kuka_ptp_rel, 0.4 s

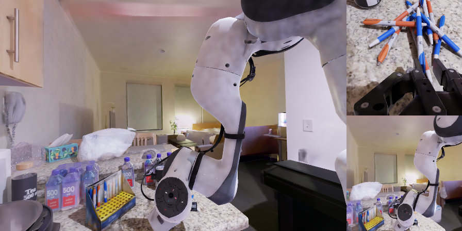R joints 12 10 -6 -150 -106 138 -23, 476 -67 46, 49 -62 -61, -78 -62 0, 24. Camera 113 326 417, 70 -71 1, -71 -70 -2

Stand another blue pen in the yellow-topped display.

PTP_REL {A1 -0.03, A2 2.44, A3 -0.37, A4 1.21, A5 -1.68, A6 -0.01, A7 1.98}
GRIP(23.5)
